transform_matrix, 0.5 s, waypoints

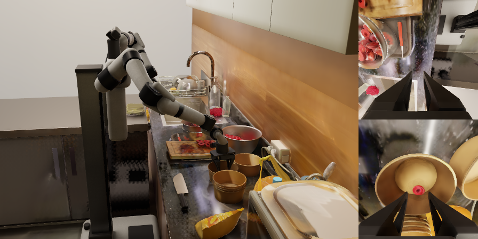R 466 -359 58, 9 -5 -99, 98 15 8, 46. L 232 173 159, 13 1 -99, -99 -1 -13, 24. Camera 61 -1807 846, 13 93 -34, 99 -14 0
right matrix: -0.148 0.984 0.094 0.466 0.987 0.154 -0.052 -0.359 -0.066 0.085 -0.994 0.058; gripper: 0.046
left matrix: 0.014 -0.991 0.132 0.232 -1.000 -0.013 0.009 0.173 -0.007 -0.132 -0.991 0.159; gripper: 0.024

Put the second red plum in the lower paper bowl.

right matrix: -0.313 0.948 0.058 0.453 0.950 0.312 0.018 -0.251 -0.001 0.061 -0.998 0.110; gripper: 0.048
